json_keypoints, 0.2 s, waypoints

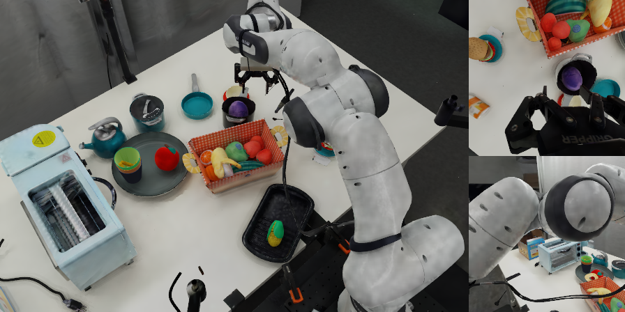R 682 -244 150, -10 14 -98, 64 77 5, 73. Camera -29 460 1233, 43 -37 -83, -66 -75 0
{"arm": {"points": [694.3, -260.9, 268.0, 652.4, -279.5, 147.8, 711.7, -207.9, 152.1]}}

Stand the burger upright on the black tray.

{"arm": {"points": [601.0, -287.7, 275.1, 557.8, -317.6, 154.4, 626.6, -234.2, 157.6]}}
